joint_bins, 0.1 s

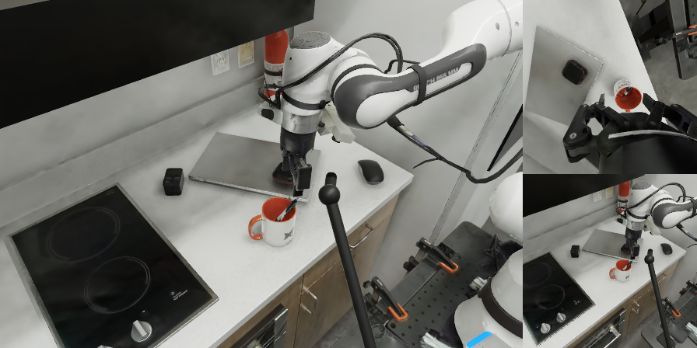R joints -73 58 94 -133 -63 111 -6, 479 128 147, 2 3 -100, -89 46 0, 82. Camera 46 581 741, 57 -47 -67, -64 -77 0

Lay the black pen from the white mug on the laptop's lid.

128 128 129 127 128 128 127 255
